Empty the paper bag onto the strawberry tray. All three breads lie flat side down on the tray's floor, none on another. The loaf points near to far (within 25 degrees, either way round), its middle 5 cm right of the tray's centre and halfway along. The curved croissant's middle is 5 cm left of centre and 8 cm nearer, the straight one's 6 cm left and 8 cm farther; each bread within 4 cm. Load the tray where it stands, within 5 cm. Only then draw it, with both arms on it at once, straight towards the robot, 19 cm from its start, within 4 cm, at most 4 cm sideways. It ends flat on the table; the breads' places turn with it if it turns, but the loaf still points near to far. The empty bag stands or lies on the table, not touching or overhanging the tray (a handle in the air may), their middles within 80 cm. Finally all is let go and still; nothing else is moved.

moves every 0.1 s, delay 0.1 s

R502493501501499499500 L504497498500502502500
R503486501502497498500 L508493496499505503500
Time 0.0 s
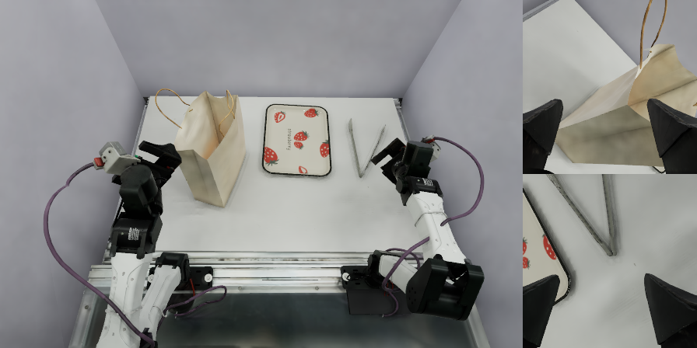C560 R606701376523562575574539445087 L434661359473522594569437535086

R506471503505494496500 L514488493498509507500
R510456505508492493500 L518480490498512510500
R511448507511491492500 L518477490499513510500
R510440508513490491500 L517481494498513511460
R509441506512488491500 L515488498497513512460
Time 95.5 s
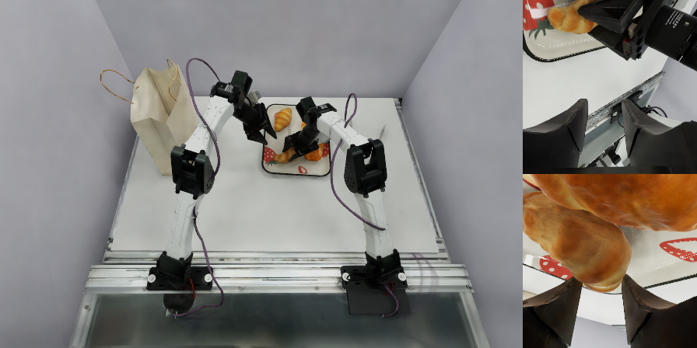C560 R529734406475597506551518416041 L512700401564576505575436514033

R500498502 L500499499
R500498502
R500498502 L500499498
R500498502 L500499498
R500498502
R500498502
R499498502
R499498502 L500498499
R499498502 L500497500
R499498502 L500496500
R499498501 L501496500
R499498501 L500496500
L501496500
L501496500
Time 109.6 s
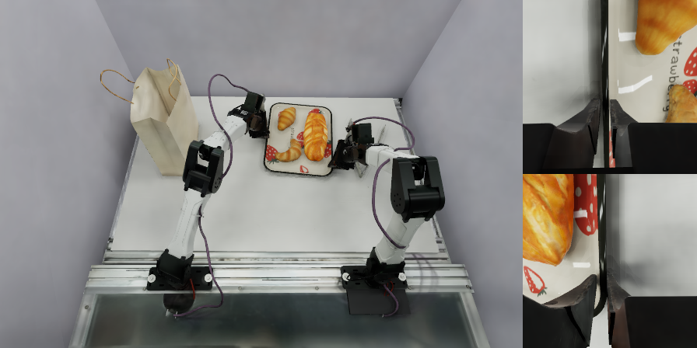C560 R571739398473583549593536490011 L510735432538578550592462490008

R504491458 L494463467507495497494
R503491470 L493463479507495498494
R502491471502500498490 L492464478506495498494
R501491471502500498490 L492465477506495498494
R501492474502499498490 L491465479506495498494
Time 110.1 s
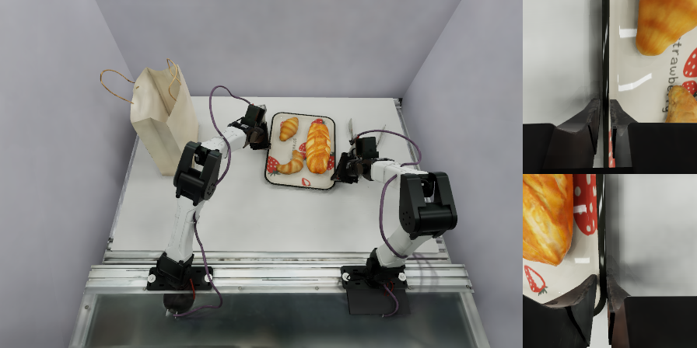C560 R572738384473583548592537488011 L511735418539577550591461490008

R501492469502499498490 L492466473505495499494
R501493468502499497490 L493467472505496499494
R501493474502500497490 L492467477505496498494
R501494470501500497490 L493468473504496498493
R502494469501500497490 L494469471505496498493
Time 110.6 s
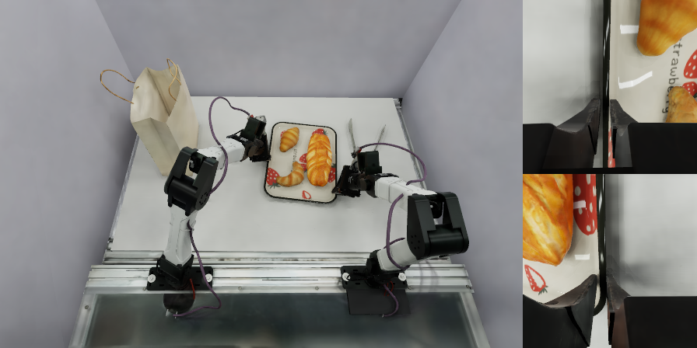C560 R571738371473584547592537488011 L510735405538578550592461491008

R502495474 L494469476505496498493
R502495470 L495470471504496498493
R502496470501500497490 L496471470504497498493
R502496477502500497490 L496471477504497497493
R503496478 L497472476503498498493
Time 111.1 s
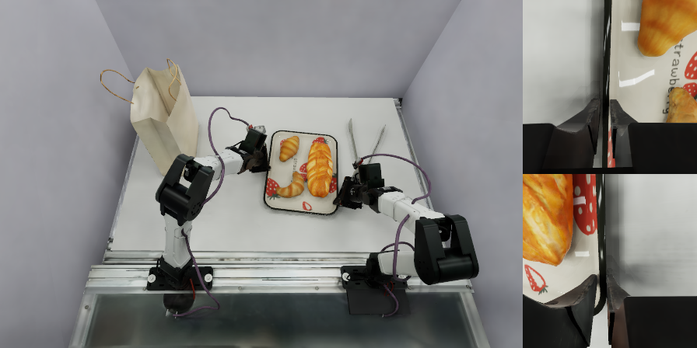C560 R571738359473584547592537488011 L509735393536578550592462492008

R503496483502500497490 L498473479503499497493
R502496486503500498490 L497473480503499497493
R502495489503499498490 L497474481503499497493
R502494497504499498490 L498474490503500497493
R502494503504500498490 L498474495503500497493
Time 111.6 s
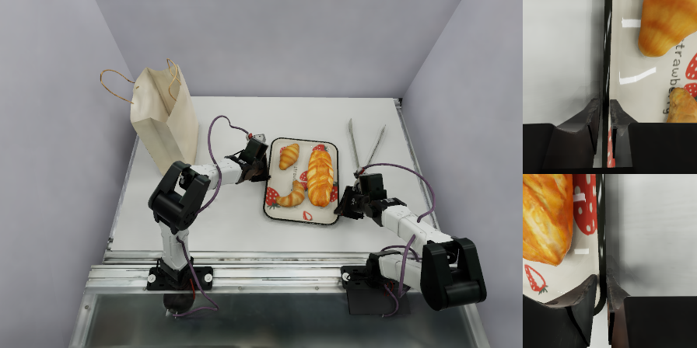C560 R570738351472584546592536489011 L509735385535579550593463493008

R502494506504500498522 L498474498503500497525
R502494506504500498522 L498474499503500498525
R501494506504500498521 L498474499503500498523
R502494505504500498500 L496474500503499497500
R502496504503500498500 L495475501503499497500
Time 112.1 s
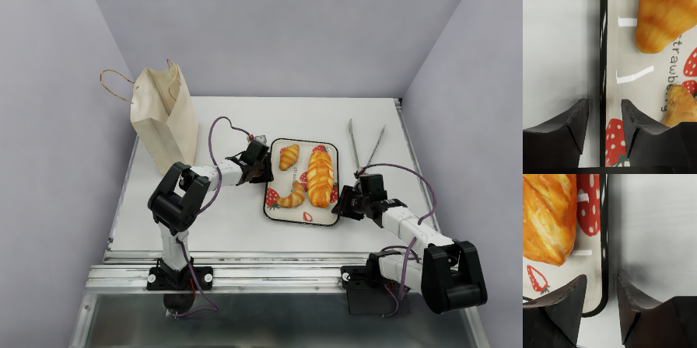C560 R570737351473583548593536490032 L510734383536579550593463492032

R502497503 L496479502503499498500
R502499502 L497489501
R501495500 L496495498
R502491498 L495496497
R503480494 L493486493
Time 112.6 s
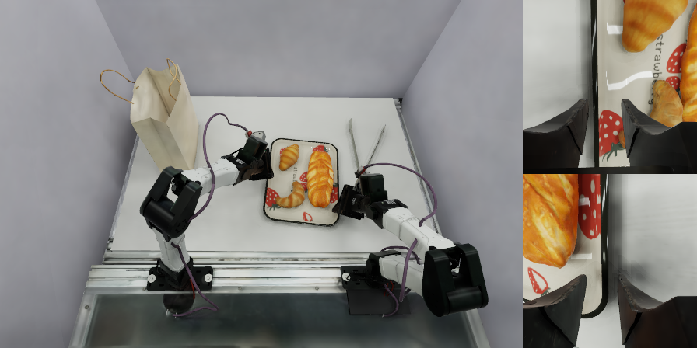C560 R571736352474583550593535490032 L509728383537577552592461491032

R505471490 L492475490
R509459487 L488462487500500500500
R513453483496499500500 L484456485
R518451480494499500500 L480452485498500501500
R520450476492498500500 L478448488497501501500
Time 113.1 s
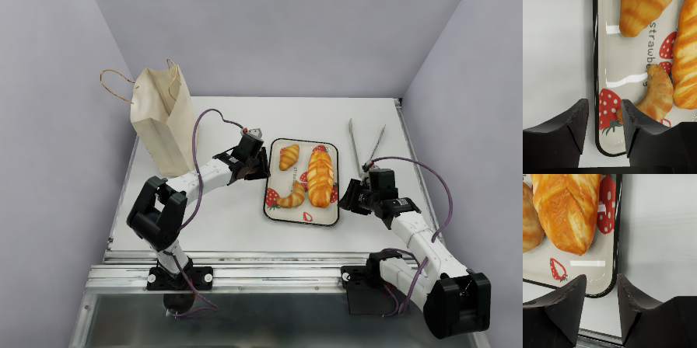C560 R573722352475579556593535492032 L505717378537577552592461492032

R515462475491497500500 L482456492497501502500
R510473476490496501500 L486468492497502502500
R503490478490496502500 L492487492497503503500
R500499482491497502500 L495498494497503503500
R498502487493497502500 L498500499498502502500
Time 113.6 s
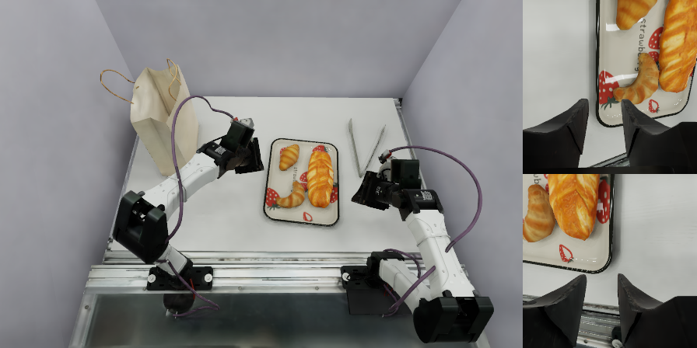C560 R579708348476581554594533491032 L500704375536578550592461493032

R498501491495498502500 L500497503
R498500494496499503500 L502496505
R498499495497499503500 L503494506
R498499496498499503500 L503495506
R498498498 L502498504
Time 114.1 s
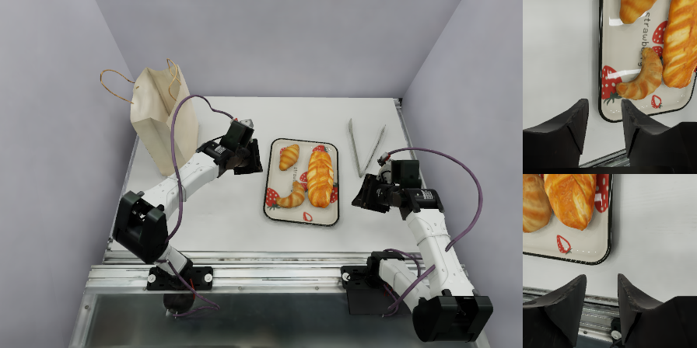C560 R579708346475583549594534491032 L499703374536579549592462493032

R499498499 L501503502
L501504501
L501504501
L501503501
hold
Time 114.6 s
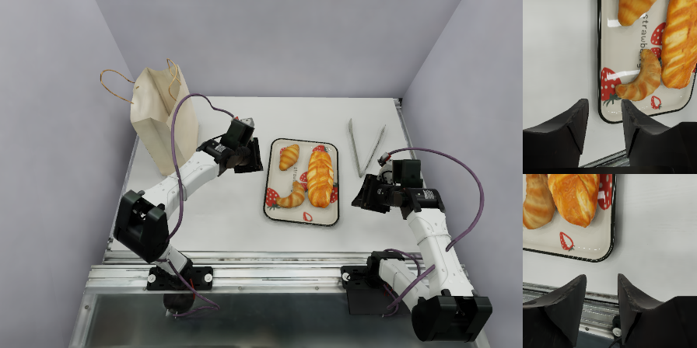C560 R579708345473583549593535492032 L499703375536579549592463492032

hold
hold
hold
hold
hold
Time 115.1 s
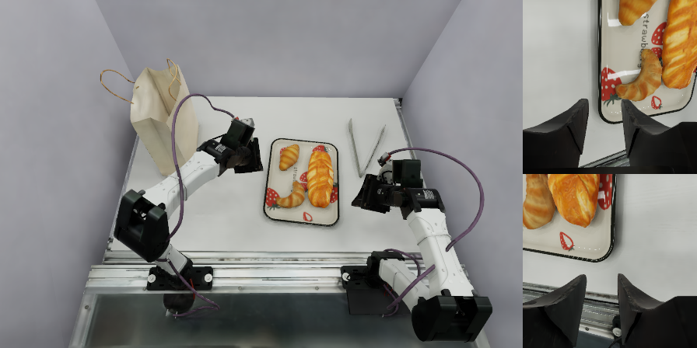C560 R579708345473583549593535492032 L499703375536580549592463492032

hold
hold
hold
hold
hold
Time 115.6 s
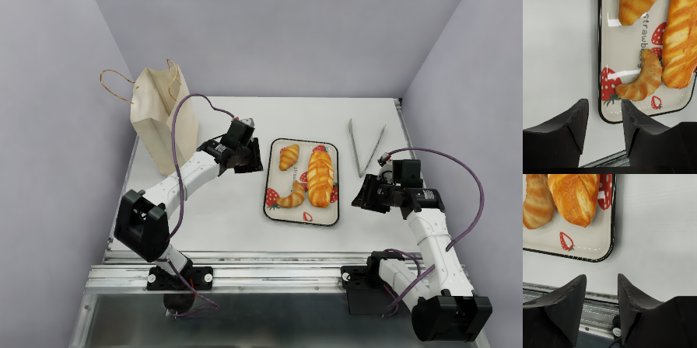C560 R579708345473583549593535492032 L499703375536580549592463492032

hold
hold
hold
hold
hold
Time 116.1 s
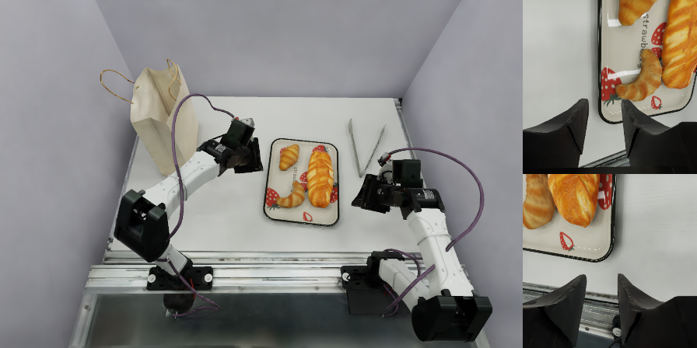C560 R579708345473583549593535492032 L499703375536579549592463492032

done
